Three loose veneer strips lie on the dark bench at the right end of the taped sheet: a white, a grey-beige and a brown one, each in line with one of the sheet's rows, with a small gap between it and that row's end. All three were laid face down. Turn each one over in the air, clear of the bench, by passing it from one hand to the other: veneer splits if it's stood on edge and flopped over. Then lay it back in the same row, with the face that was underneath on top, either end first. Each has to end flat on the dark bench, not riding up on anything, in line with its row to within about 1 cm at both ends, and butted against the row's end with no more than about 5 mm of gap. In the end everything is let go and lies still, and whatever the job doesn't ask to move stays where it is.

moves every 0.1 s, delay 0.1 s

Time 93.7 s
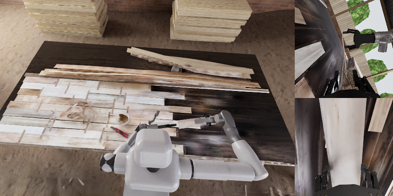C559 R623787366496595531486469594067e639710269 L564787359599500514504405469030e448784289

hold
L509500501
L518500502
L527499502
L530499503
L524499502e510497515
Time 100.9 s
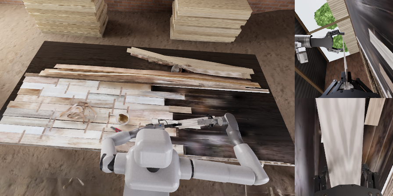C559 R628787368495593536488464592072e639710265 L576787360599500514496595530003e438771319

R499499504495500499500
R499498502497500500500
R499498501
R500498501500500500484
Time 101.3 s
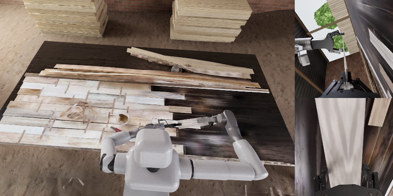C559 R628788368496595531487469594072e639709269 L576787360599500514496595530003e438771319

R500498501500500500484
R499498502500500500490
R499498502500500500490
R499498502500500500490
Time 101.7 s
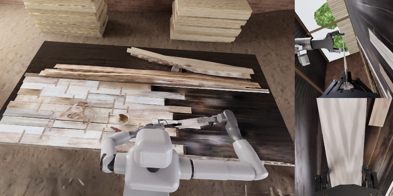C559 R628788367496595530487469594067e639709269 L576787360599500514496595530003e438771319

R499498502
R499498502
R499498502
R500498501
R500499501
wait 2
L501500499500500500528
L501500499500500500528
L500500501500500500521
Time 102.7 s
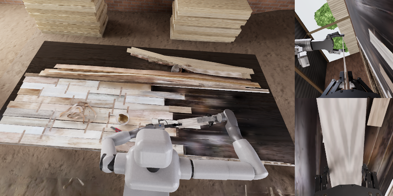C559 R628787368495595531488468594067e639709270 L577787359599500513496595530025e438771319

R501502498 L499500503500500500505
R500502498 L499499503
R500502498 L499499503
L499499502
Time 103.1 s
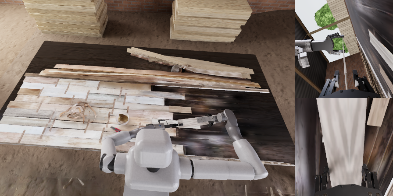C559 R628787368496595531487469594067e639709270 L577787359599500513496595530030e437770319

R504502496 L488499500
R508504494 L476500498
R507511480496503499490 L458502494
R502516467494505499490 L447502491
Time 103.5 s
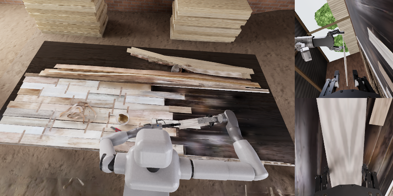C559 R630788366496595530487470595067e639710268 L570786359599499514496595531030e432769318

R489520458492505499490 L441502491
R480521455491506499490 L442501491
R469520458491505499490 L458501493
R464520461491505498490 L474502495
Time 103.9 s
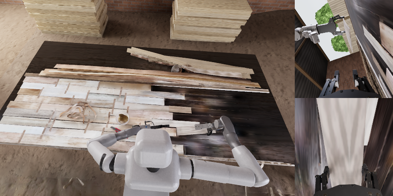C559 R625796350500598519495481598067e639711262 L547787356599500514496595531030e414763312

R457518466490505498490 L489500496
R453517470490505499490 L496501498
R450516477491504499490
R449516481492504499490
